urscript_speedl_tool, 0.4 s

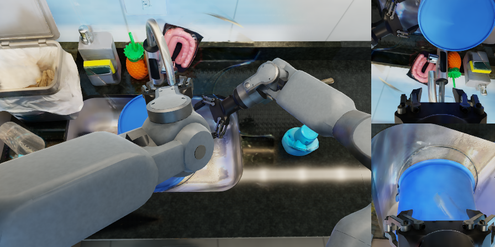R 39 856 365, -72 66 -22, 31 2 -95, 102. L -37 563 355, -10 66 75, -99 5 -17, 61. Camera 1019, 1 92 40, 100 -1 0

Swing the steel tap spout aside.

speedl(in_tool([0.000, -0.001, 0.000, 0.00, 0.00, 0.00]), a=5) # right
rq_move(0) # right
speedl(in_tool([0.000, -0.025, 0.001, 0.04, -0.06, 0.18]), a=5) # left
rq_move(107) # left
